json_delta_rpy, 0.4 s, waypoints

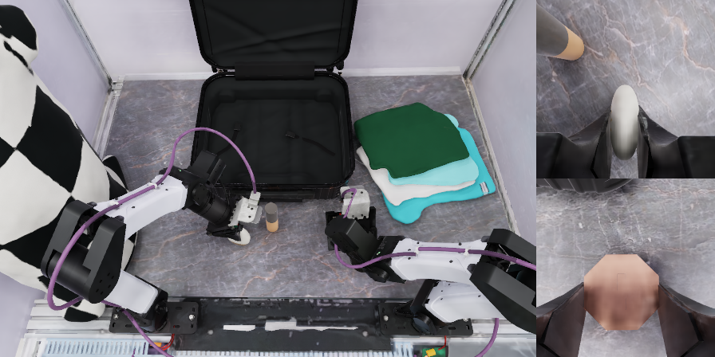R 216 -148 28, 79 7 -61, 11 -99 3, 63. L 189 113 66, -18 -65 -73, -97 23 4, 18. Camera -171 5 969, 49 4 -87, 1 -100 -4

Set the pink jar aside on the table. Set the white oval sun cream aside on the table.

{"right": {"position": {"x": 5.9, "y": 6.3, "z": 14.7}, "rotation": {"roll": 1.3, "pitch": -1.7, "yaw": -1.4}, "grip": 0.25}, "left": {"position": {"x": 4.2, "y": -6.0, "z": 15.0}, "rotation": {"roll": -2.0, "pitch": -1.4, "yaw": 0.2}, "grip": 0.00}}
